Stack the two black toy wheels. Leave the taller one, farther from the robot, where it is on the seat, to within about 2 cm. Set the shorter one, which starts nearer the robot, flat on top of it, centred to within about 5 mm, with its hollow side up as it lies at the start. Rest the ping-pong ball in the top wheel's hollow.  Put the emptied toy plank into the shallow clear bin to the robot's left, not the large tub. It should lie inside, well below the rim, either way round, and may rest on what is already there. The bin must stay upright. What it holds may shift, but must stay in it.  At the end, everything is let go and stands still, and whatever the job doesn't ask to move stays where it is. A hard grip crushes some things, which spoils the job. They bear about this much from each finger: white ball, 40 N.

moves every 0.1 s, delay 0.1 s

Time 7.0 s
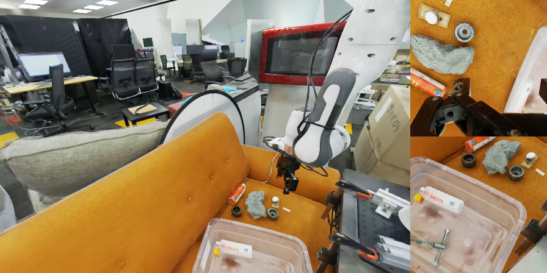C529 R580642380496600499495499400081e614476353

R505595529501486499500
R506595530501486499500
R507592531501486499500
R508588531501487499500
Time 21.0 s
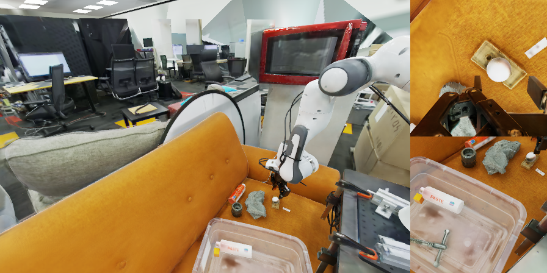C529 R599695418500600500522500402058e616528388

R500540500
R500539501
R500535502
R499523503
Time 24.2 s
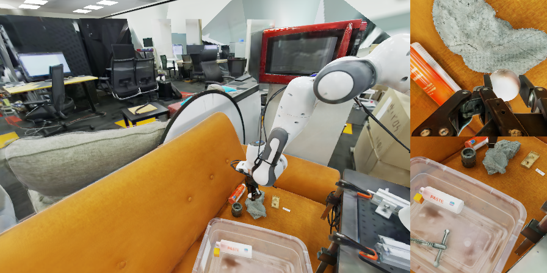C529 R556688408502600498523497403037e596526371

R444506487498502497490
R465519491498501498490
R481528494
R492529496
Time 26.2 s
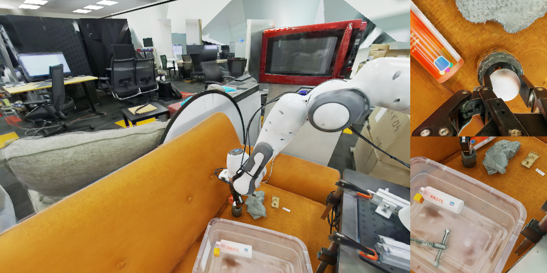C529 R538697403505600496521495402037e589540364

hold
hold
hold
hold
R500499499500501500520
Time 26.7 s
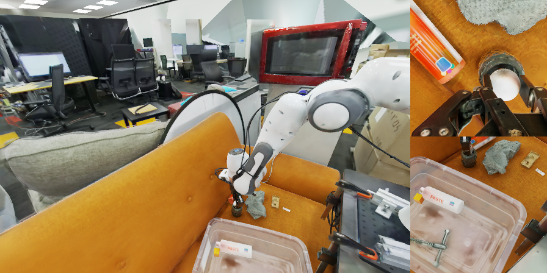C529 R539697404506600496522495403037e589540364

R500499499500501500520
R500492499500501500520
R500485499500500500513
R504473500500498500500
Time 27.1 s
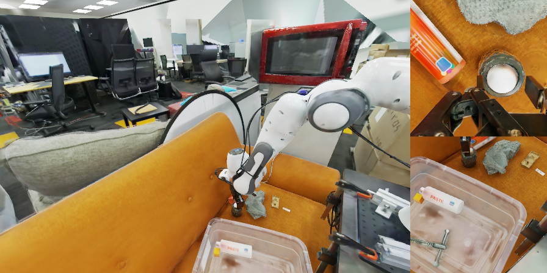C529 R538697404505600496522495403055e589539364

R510462500500497500500
R528467502500490500500
R544475504500484500500
R562489508500477501500
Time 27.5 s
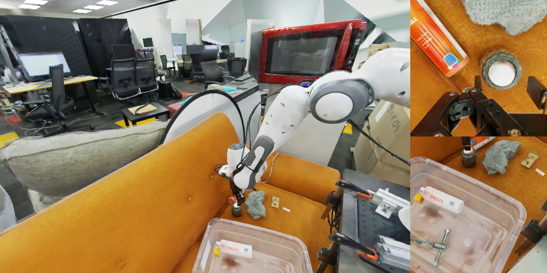C529 R540690405505600496527495404057e590533365

R574499510501472502500
R578504510500469504500
R577504507500468505500
R572503505499467505500
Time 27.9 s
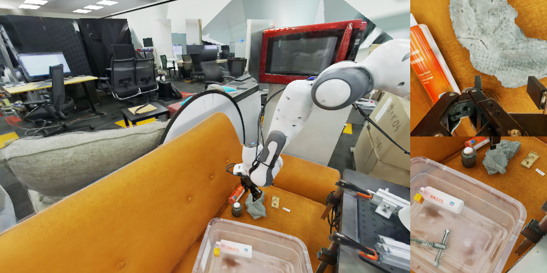C529 R562692411507600499551495414057e597529373

R569501505499467505500
R563500504499468505505
R559500504499469506505
R550499503500472506505
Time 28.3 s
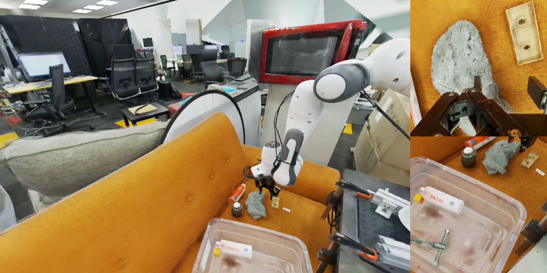C529 R585695416505600499575496434060e608528383

R542499502500476505500
R527499499500482505500
R514499497500487504500
R502498495500491504500
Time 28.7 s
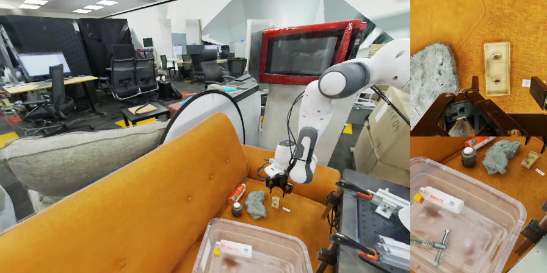C529 R600696418503600499588497452063e618528389

R496498494501494504500
R493498494501496504500
R493498493501497504500
R494498494501498503500
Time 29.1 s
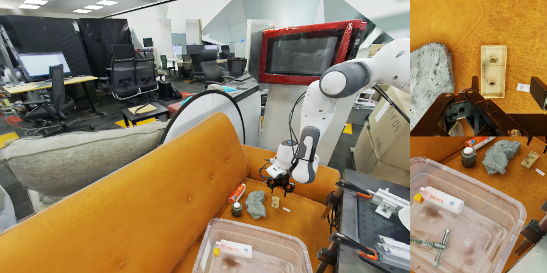C529 R601696419503600499590497456063e619528390

R494498494501498503500
R496499495
R498499496
R499499498
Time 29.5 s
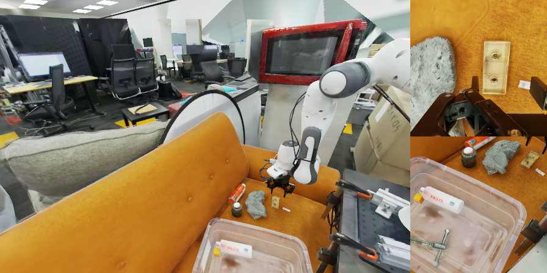C529 R600696417501600500591500459063e619528390

hold
hold
hold
hold
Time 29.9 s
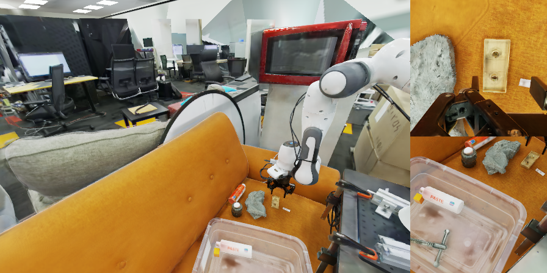C529 R600696417500600500591500458063e619528390

hold
R499504501
R499509502
R499521502
R498533503
R497542504
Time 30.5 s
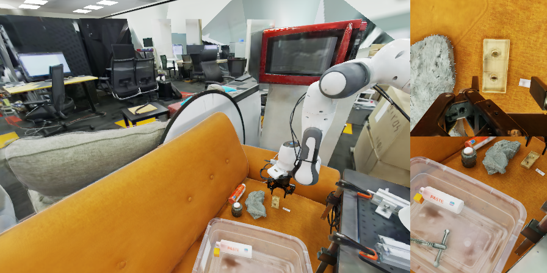C529 R600697416500600500590500457063e619530390

R497546504500501500500
R497541505
R496534505
R496524506
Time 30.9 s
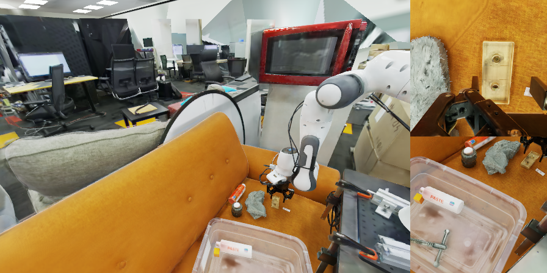C529 R600706416500600500590500457063e619538391

R496516506
R496512505500500500493
R497509504500500500493
R498509503500500500488
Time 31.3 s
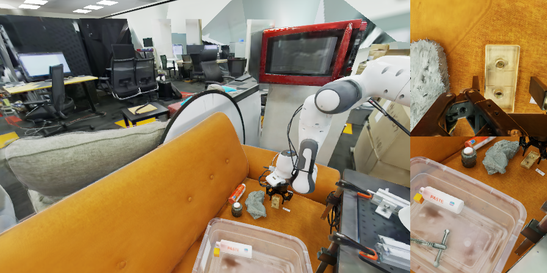C529 R600709417500600500590500457059e619542390

R498508501499501500494
R499507500499501500489
R499504500499501500495
R499502500499500500460
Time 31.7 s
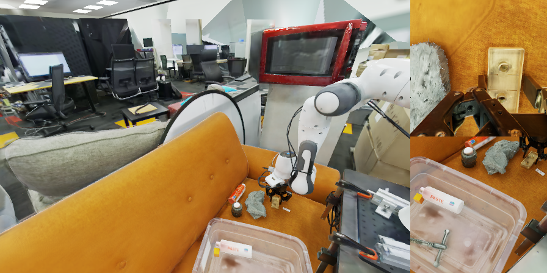C529 R599711418500600500590500457047e620544390

R500500500499500500460
R500499500500500500460
R499500499500500500461
R500500499500499500461
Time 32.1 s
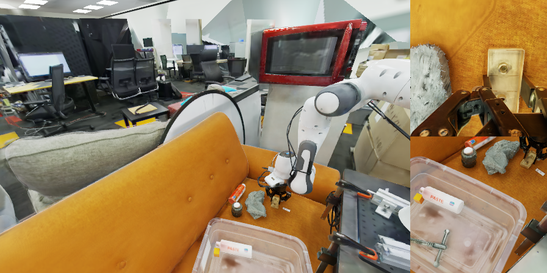C529 R599711418500600500590500456039e620544391

R500500499500499500461
R500493499
R500485499
R499465497
R499444496
R495423490
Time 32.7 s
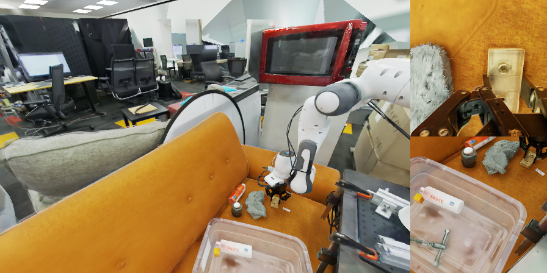C529 R599710418500600500590500456039e620541391

R493409484
R486405471
R481407460
R471416444
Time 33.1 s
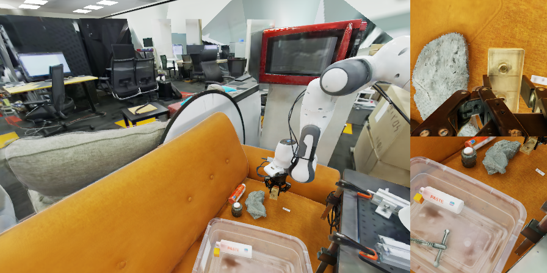C529 R594690417498600501591502458039e618524389

R463425433
R455440425499502497490
R451453421500502497490
R449466421500503497490
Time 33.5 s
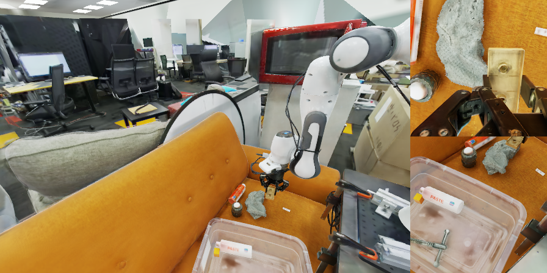C529 R579673400498600500591502459039e609507378

R448476422501503497490
R448482425501503498490
R447484428501503498490
R446485431501503498490
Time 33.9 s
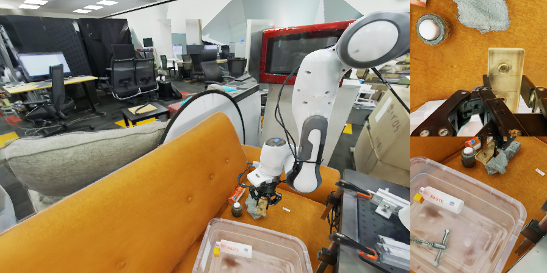C529 R560669376499600499591501459039e596502361

R443485434502503498490
R440486436502503498490
R438487435502503499490
R439497438502503499490
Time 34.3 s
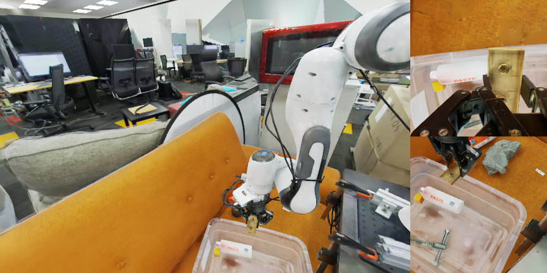C529 R542667354500600499591500459039e588502346

R441508441502503499490
R453533455502503499490
R463555467502503499490
R478575484502503500490
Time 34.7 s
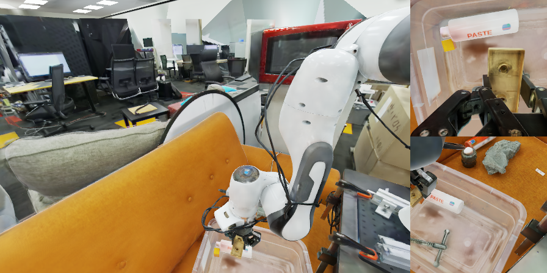C529 R526668335501600499591499459039e582507334

R487586496502503500490
R491586504502503501490
R490581507502503502490
R488566507502502503490
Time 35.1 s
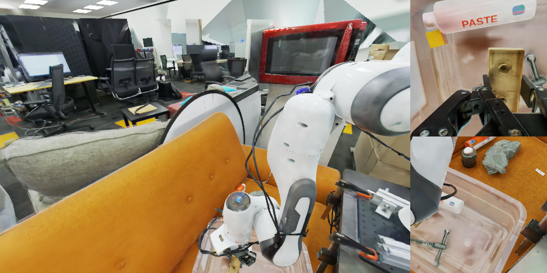C529 R525690330503600499591496459039e577526331

R487554506502502503490
R487539506502502503490
R487528506502501503490
R489517505502501503490
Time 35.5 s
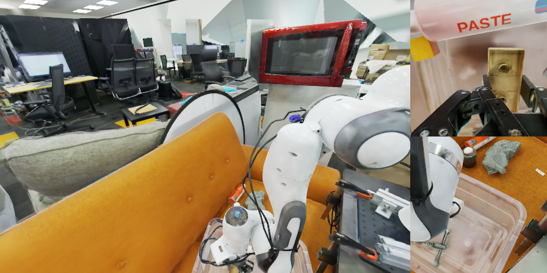C529 R524706331503600499591497458039e576542331

R491509505502501502490
R493503504502501502490
R494501504
R496500504
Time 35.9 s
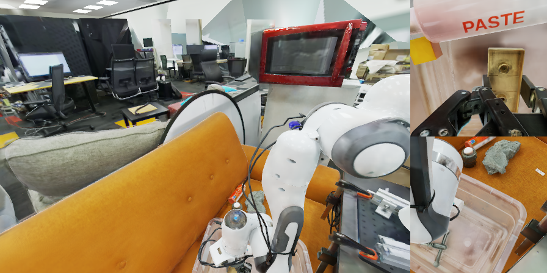C529 R523709331502600499591498458038e577546331

R497500503
R498500503
R498500502
R499500501
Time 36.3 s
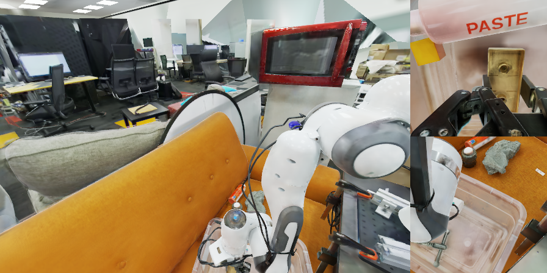C529 R522709332501600499590499457039e577546331

hold
hold
R500501500500500500524
R500501501500500500524
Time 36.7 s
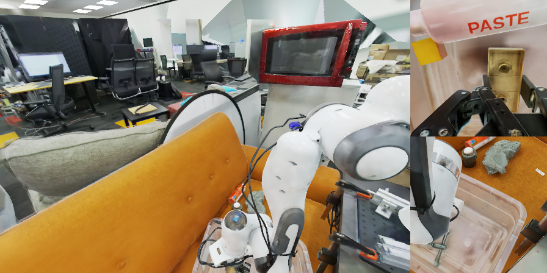C529 R522709332501600501590500457039e577547330

R500493501500500500524
R500485500500500500518
R500464499500500500510
R502444499
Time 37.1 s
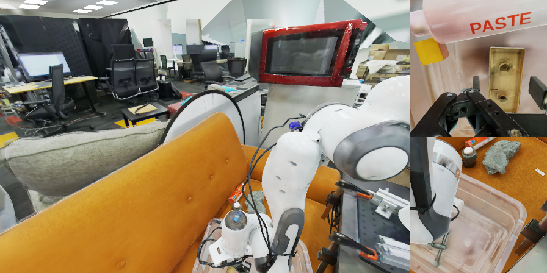C529 R521709332499600501590501457062e577545330

R505422499
R510407499
R515408498500500496500
R520415497500499496500
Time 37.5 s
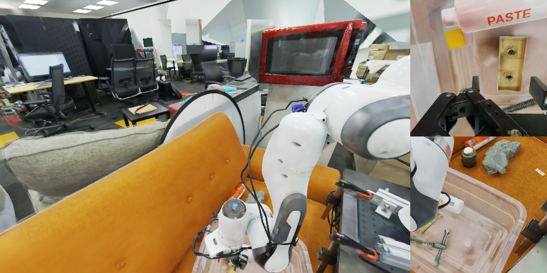C529 R516693333496600501590504456062e576532330

R524434496499499495500
R525451495499499495500
R524469495499499495500
R521480495499499495500
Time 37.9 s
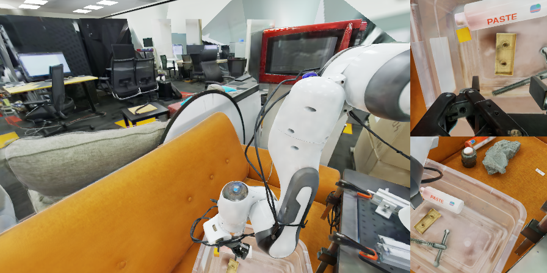C529 R517676333497600502590504456062e578516330

R518487496499499496500
R516489496499499496500
R514489496499499496500
R512489496499499497500
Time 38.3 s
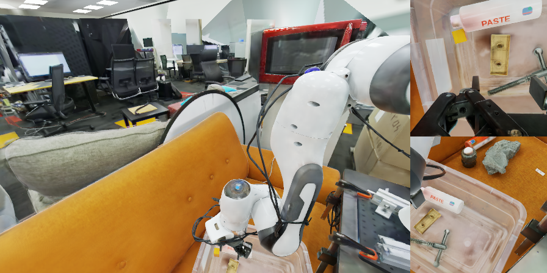C529 R519674333498600502590502456062e579513330

R510489497
R507491499
R505495500
R502498501
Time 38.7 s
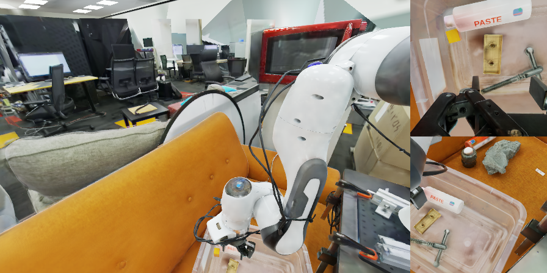C529 R521672332500600501590500457062e580511330

hold
R499503500
R498503499
R498503499
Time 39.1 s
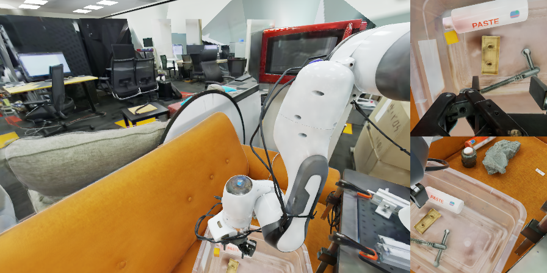C529 R522671332501600501590500457062e580510331

R498503500
R498503500
R498503500
R498503500
R498503500
R498503500
R498503500
R497502500
R497502501
R496501501
R497501500
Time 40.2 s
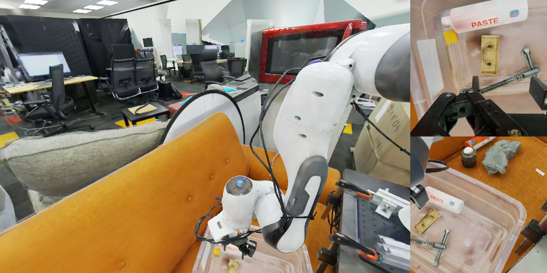C529 R522671332501600500590499457062e580510331

R498501500
hold
hold
hold
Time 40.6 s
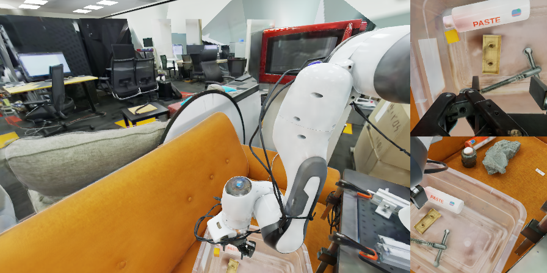C529 R522672332501600501590500457062e580511331

hold
hold
hold
hold
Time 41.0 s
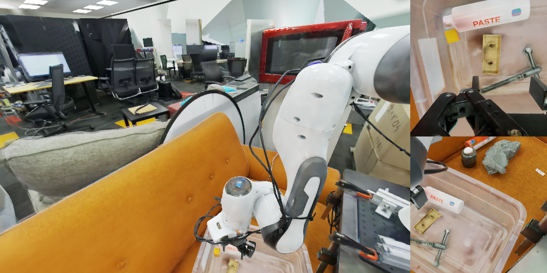C529 R522672332501600501590500457062e580511331

hold
hold
hold
hold
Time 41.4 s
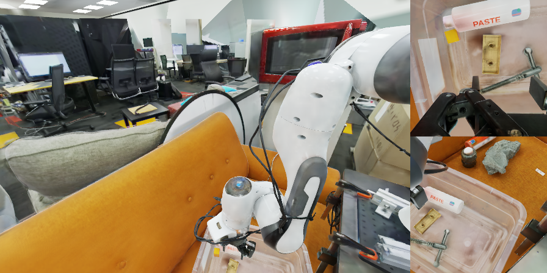C529 R522672332501600501590500457062e580511331

hold
hold
hold
